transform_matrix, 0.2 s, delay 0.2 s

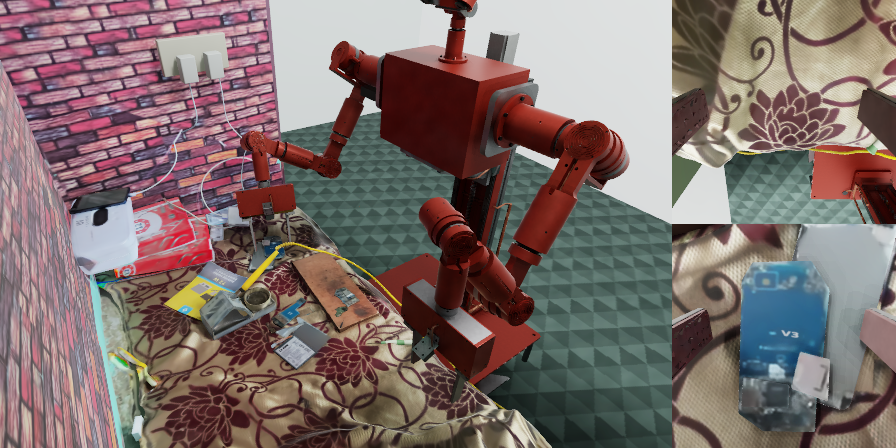R 406 -225 30, 13 40 -91, 95 -31 0, 94. L 392 411 121, -1 2 -100, -1 -100 -2, 94. Camera 819 717 793, -46 -68 -56, -83 56 0
right matrix: 0.284 0.950 0.129 0.406 0.863 -0.312 0.397 -0.225 0.418 -0.001 -0.909 0.030; gripper: 0.094
left matrix: 1.000 -0.012 -0.009 0.392 -0.012 -1.000 0.019 0.411 -0.009 -0.019 -1.000 0.121; gripper: 0.094

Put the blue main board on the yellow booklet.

right matrix: 0.273 0.955 0.115 0.405 0.868 -0.296 0.399 -0.224 0.415 -0.010 -0.910 0.028; gripper: 0.079
left matrix: 1.000 -0.011 -0.007 0.393 -0.011 -1.000 0.020 0.413 -0.007 -0.020 -1.000 0.122
